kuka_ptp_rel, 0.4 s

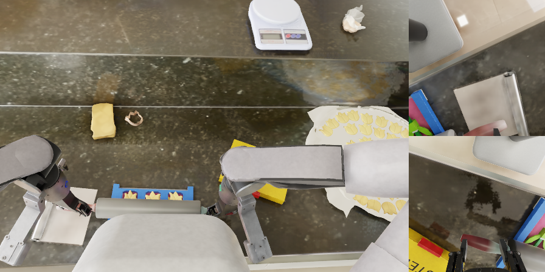R joints 130 39 -132 -127 -4 -28 57, 294 -126 68, 11 -1 -99, -29 96 -4, 50. L joints -126 65 131 -124 24 -55 -58, 315 234 67, 11 -1 -99, 39 92 4, 49. Camera -7 11 846, 56 -11 -82, -6 -99 9

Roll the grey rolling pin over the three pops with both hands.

R: PTP_REL {A1 -2.34, A2 -0.52, A3 1.40, A4 0.19, A5 -0.53, A6 1.46, A7 0.85}
R: GRIP(50.1)
L: PTP_REL {A1 0.79, A2 1.38, A3 0.23, A4 -0.39, A5 2.06, A6 -0.33, A7 0.58}
L: GRIP(49.7)
